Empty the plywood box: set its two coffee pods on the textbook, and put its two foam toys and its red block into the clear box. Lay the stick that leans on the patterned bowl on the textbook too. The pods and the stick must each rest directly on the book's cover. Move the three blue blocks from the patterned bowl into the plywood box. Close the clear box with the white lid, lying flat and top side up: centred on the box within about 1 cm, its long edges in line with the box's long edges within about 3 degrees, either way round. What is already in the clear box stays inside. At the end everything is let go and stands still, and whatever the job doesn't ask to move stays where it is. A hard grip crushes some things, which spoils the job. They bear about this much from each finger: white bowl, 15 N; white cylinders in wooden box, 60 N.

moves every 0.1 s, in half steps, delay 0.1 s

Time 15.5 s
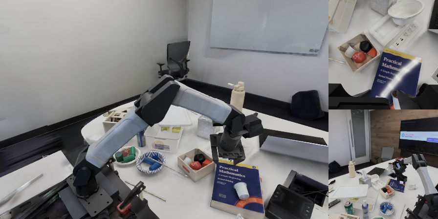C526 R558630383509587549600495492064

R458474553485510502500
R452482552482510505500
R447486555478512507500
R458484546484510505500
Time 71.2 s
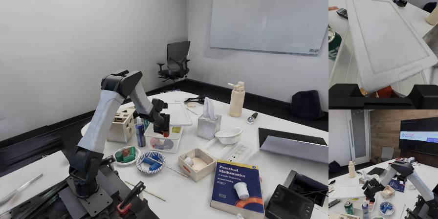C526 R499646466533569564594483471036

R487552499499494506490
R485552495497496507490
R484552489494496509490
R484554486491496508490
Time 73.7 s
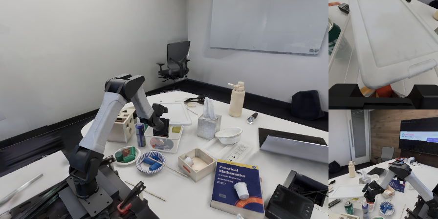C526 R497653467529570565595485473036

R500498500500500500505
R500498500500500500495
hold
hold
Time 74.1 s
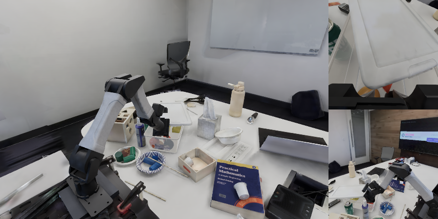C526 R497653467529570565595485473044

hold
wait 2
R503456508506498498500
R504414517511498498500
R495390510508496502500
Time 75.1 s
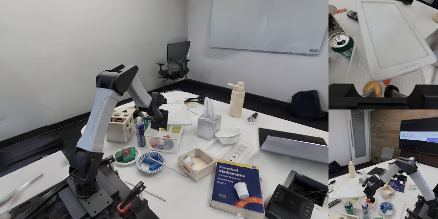C526 R495640465525574563596489476043

R504406488504528521493
R513424482504538521487
R519436471503544519490
R527446461502550518500
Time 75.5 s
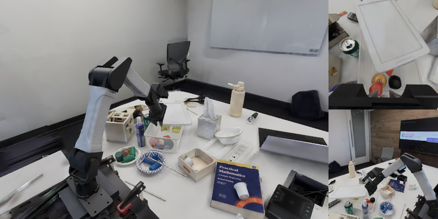C526 R491628460520581555594501465024

R530448457501552516500
R531452456501552513500
R532452458501554513500
R531456456502554511500
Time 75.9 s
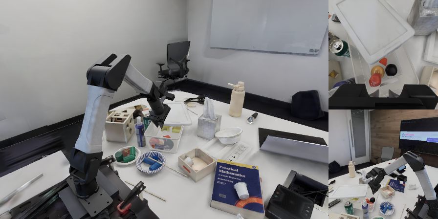C526 R492626451522587545582508443023

R530462455501556509500
R529466453500556507500
R528472447500556507500
R527478445499556506500
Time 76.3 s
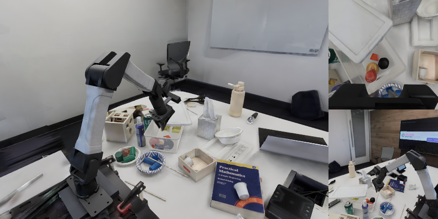C526 R494623443525590535564511424023

R523484440499556506500
R519494433496558505500
R516502428494558506500
R513508428493558504500
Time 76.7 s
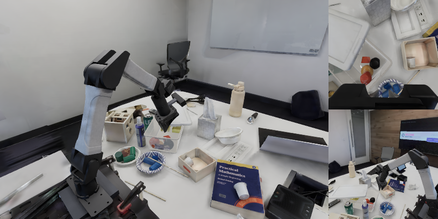C526 R497621437530592527544512411023

R513508428494558502500
R511514429493558500500
R512522426493558500500
R509536425490558499500
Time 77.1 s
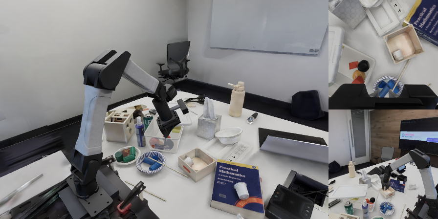C526 R499625427533594513515508401023

R505546423488558500500
R504552429487558499500
R504558431487558499500
R502550447489544498500
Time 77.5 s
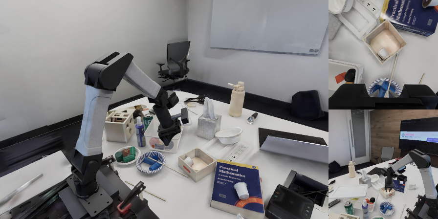C526 R501629418534594500487504401023

R499558453490536499500
R498558463492530498500
R498560463492528498500
R495554463492524498500
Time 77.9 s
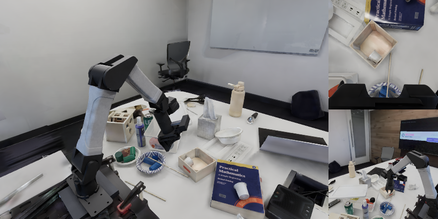C526 R502634415535593493472503404023

R495548466493518500500
R493542471493512500500
R494540473492508503500
R492540472490504504500
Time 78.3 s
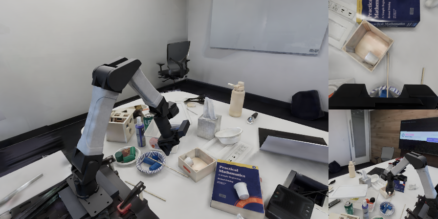C526 R502639414536593489464503407023

R490540473492504503500
R494538475492504503500
R491532475493504504500
R491528475493502504500
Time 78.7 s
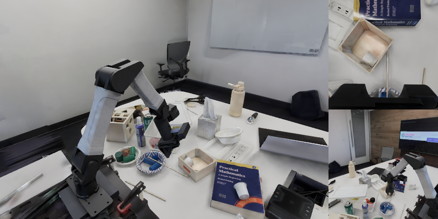C526 R502643414535593487464501407023

R493520478495502503500
R493520478
R493518478
R493518478
R493518478495502503500
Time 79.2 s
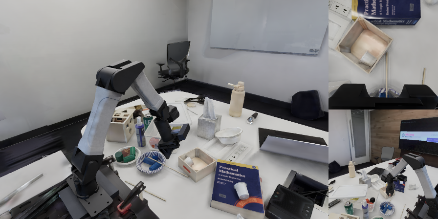C526 R502644413535593487463500407023

R494514483
R497506492
hold
hold
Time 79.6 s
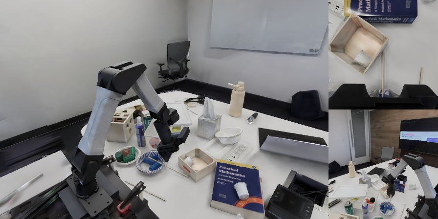C526 R501646411533593484462498407023

hold
R498518497498500501500
R494536494495500503500
R490536492493500504500
R491534494
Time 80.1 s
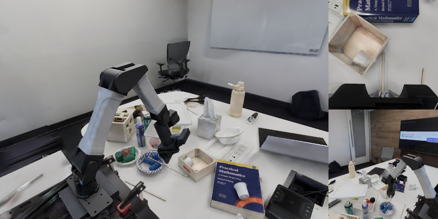C526 R500649410533593483462497407023

R498526501
R499526503
R494522499
R496520500
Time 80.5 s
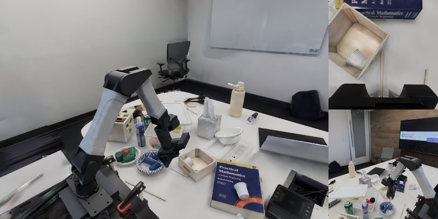C526 R501654410533593483462496408023

R499516503500500500500
R502516506
R502510506502500499500
R503510508503500498500
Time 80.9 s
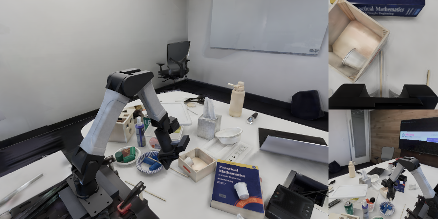C526 R500657410532593482462495408023

R505510511
R502510506
R497508502
R500502504
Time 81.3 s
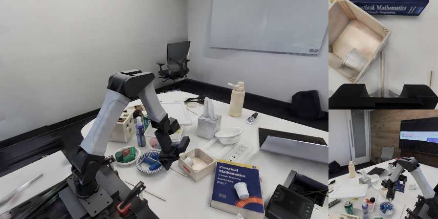C526 R501659410533593483462496407023

R503498508
R502498506
R502498506
R502498506
R502498506
R502498506
R502498506
R502498506
R502498506
R503498505
R503498505
R503498505
R502498503
hold
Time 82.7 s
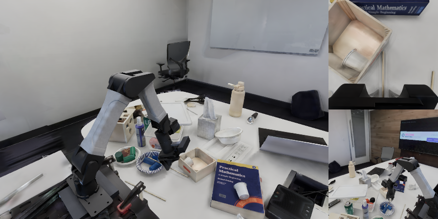C526 R501659411533593483462497408023

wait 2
R498500501502500499493
R500500500502500499493
R500500500500500500489
R497500499500500500491
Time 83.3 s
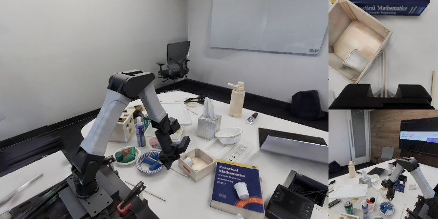C526 R501659411534593483462497408014

R497500499500500500495
hold
hold
hold
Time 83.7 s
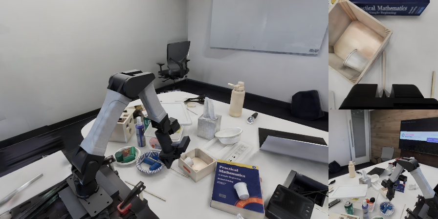C526 R501659411534593484462498408002

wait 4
R502472503504500500498
R505444508508500497498
R495422503506498501498
R489406502504498502498
R485392495503492505498
R485384491504488507498
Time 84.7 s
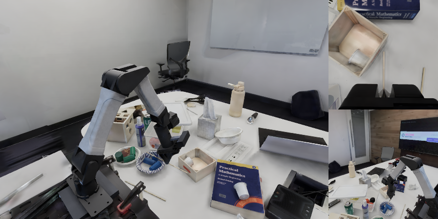C526 R500651410532593483462496408002

R510390494509472506498
R537402495514460503498
R561426487512450504498
R569438485509444504498
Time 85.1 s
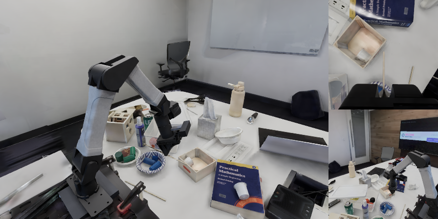C526 R499636407529595487469497405002

R571452485509440504498
R572462482509438504498
R575472483511436502498
R576482482510436501498
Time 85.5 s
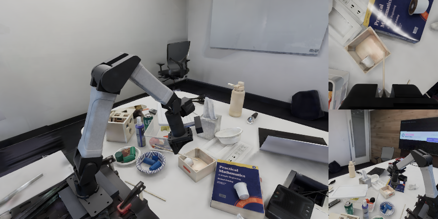C526 R511630402528596500495501400002

R577490484509434499498
R580494484510434496498
R583492485512436492498
R587492484512436490498
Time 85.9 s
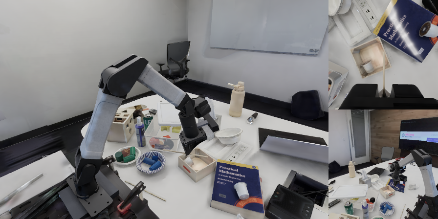C526 R523628398525596512522506403002

R587496484513438487498
R587500484513438487498
R586506486514438484498
R586508486514438484498
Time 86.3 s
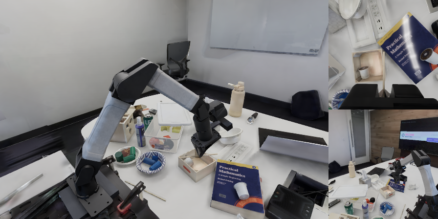C526 R537629394525594525547511412002

R583514485514440481498
R582516483513440480498
R579524483512442478498
R577530484513442475498
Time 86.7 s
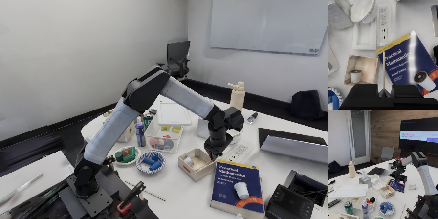C526 R548631391525590536566512426002

R571540485514444474498
R568546487513446473498
R549532495510460479498
R535532499509466480498
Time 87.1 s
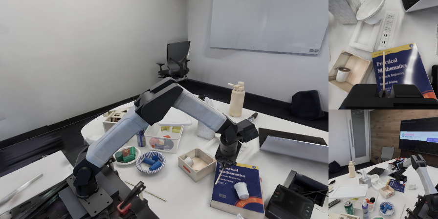C526 R559639387523584549584508447002

R533532503509472480498
R532536501507474481498
R521530496505482490498
R516528495503488493498
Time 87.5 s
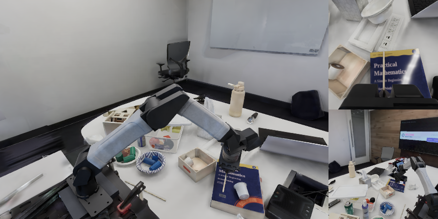C526 R562645387522581555591504458002

R519520497502492492498
R522518500502494492498
R518518498501496494498
R513516499
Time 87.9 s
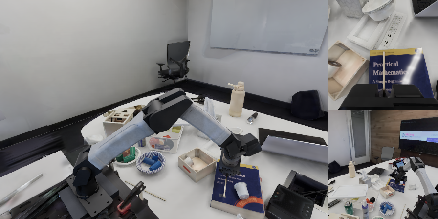C526 R563649387521580556592503461002

R513516499
R515516498501496494498
R512518497
R512516497
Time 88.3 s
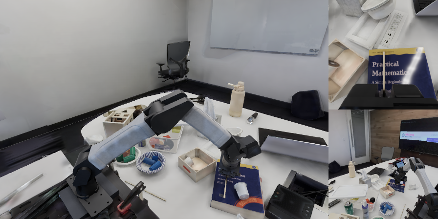C526 R563651387521580557592503461002

R511512495
R512508497
R514504496
R514504496
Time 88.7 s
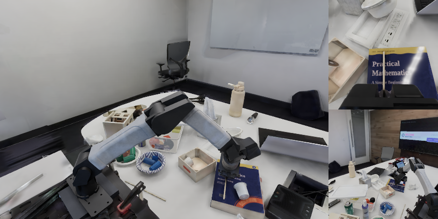C526 R563653387521580557592503462002

R514504496
R514504496
R510502496
R508500497
R504498500
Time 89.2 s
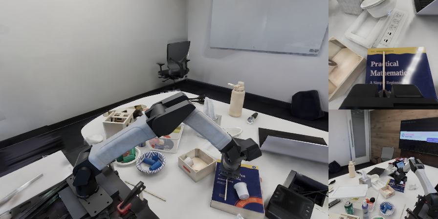C526 R564653387521579557593502462002

hold
hold
hold
R500500500500502500515
R500500500500502500515
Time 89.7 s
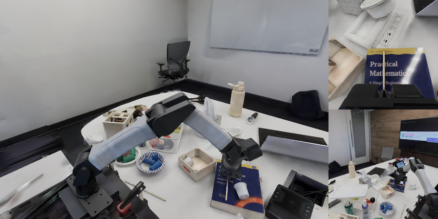C526 R565653387522579557593501463004

R497500499498502501511
R496502498
R497502499
R497502499
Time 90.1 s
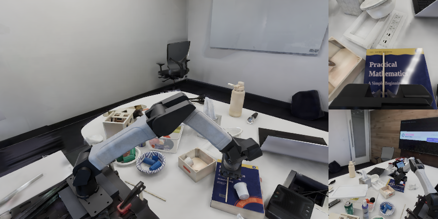C526 R565653387522579557593501463016

R497502499
R508458502500500496500
R521412503501500487500
R516390506500504493500
R515368512500508496500
R493358533498518504531
R475360549495524510531
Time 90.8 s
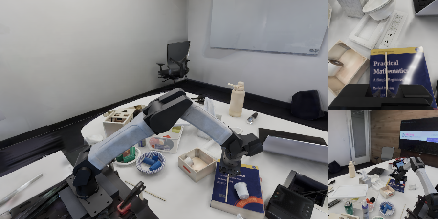C526 R562646386519581556591506460023

R454384565495526515517
R445408571495526515500
R441432559495526518500
R426458547492528524500
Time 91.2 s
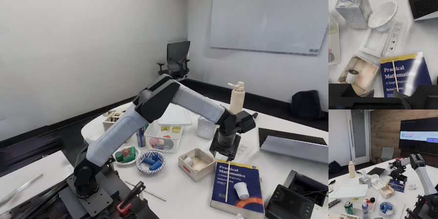C526 R556632396518584551586512450047

R424472544490528525500
R420474546492528524500
R428478546491526520500
R434478542492524517500
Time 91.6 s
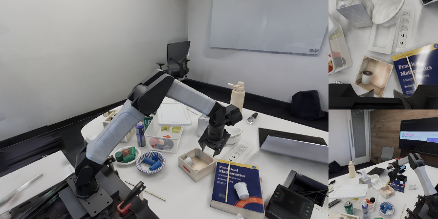C526 R544632404511589545577521439047

R438482537492524517500
R439486534490522518500
R444500531491520515500
R451512527491518513500
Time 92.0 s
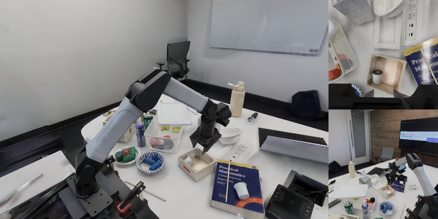C526 R535633411506592540568526431047

R455522519493516512500
R464522514493512512500
R470520509494508509500
R476526503495506508500
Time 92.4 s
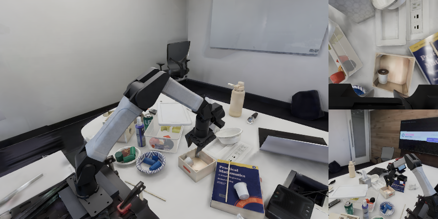C526 R530636414504593537562527426047

R478534500495502508500
R479538497494502509500
R478538495494500509500
R481534496494500506500
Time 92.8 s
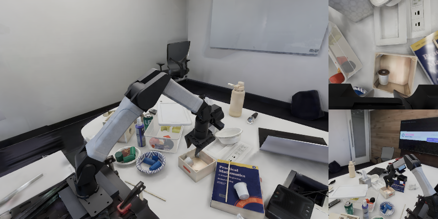C526 R529638415503593537559528424047

R483530499
R483528499496498505500
R479526497495498508500
R479524497496498505500
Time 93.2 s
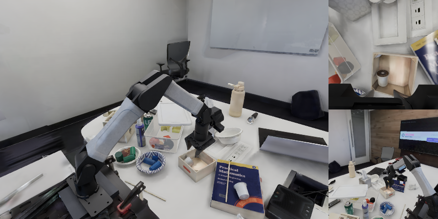C526 R529640415503593536559528424047

R483516499
R483510499
R483510499
R483510499
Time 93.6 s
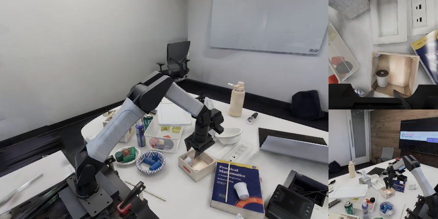C526 R529642414502594535558528424047

R486506500
R493504500
hold
hold
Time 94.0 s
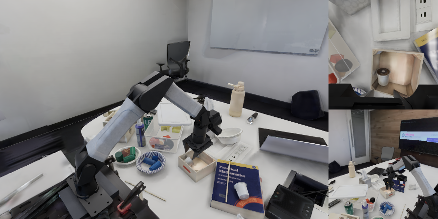C526 R527644414500594534559528424047

hold
R496520500500500504500
R488540500501498509500
R484558505504498510500
R485566510506498510500
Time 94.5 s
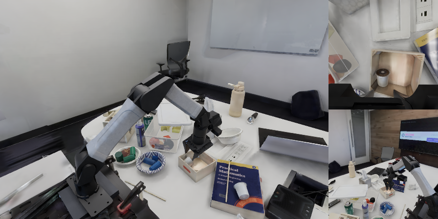C526 R527645414500594534559528424047

R487544509506498510500
R485534510508498509500
R490530514509498506500
R491530513509498506500
